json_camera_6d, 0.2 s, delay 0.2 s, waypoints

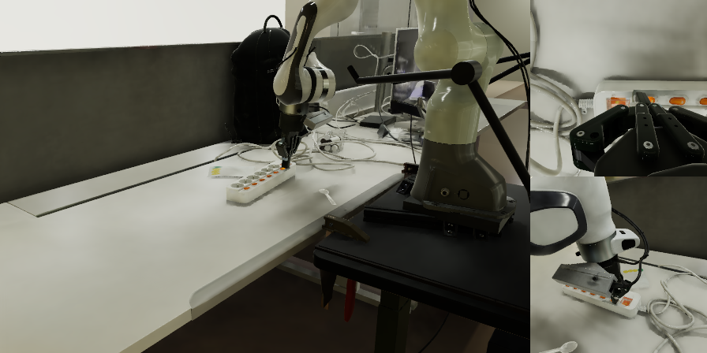R 64 -39 1447, -12 92 38, -50 27 -82, 0. Camera 465, 0 -95 -31
{"arm": {"position": [0.064, -0.039, 1.447], "rotation": [0.858, 0.287, -0.426, -0.499, 0.274, -0.822], "gripper": 0.000}}

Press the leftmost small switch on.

{"arm": {"position": [0.050, -0.062, 1.423], "rotation": [0.852, 0.291, -0.436, -0.510, 0.270, -0.817], "gripper": 0.000}}
